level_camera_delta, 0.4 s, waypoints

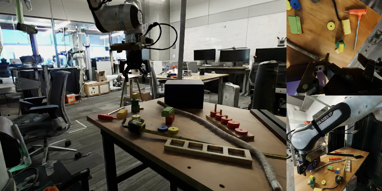R -41 115 816, 0 100 0, -91 1 41, 80. Camera 257, -1 21 98, 100 3 0

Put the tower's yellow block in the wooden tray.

R498521498500500500457
